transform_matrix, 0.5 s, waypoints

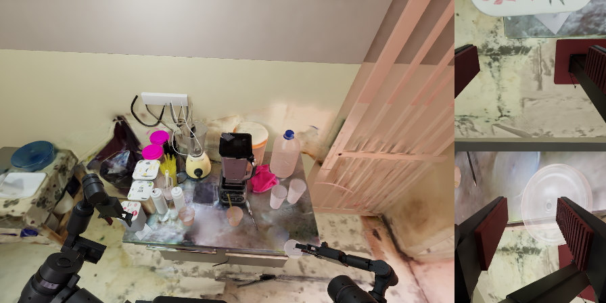R 354 -439 62, 40 62 -67, -7 -71 -70, 44. L 368 464 181, -2 1 -100, -3 -100 -1, 86. Camera -73 -65 1228, 68 3 -74, 6 -100 2
right matrix: 0.912 -0.075 0.404 0.354 -0.333 -0.712 0.618 -0.439 0.242 -0.698 -0.674 0.062; gripper: 0.044
left matrix: 0.999 -0.025 -0.021 0.368 -0.025 -1.000 0.010 0.464 -0.021 -0.009 -1.000 0.181; gripper: 0.086

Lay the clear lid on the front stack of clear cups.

right matrix: 0.706 -0.139 0.694 0.310 -0.705 -0.229 0.671 -0.467 0.066 -0.963 -0.260 0.050; gripper: 0.036
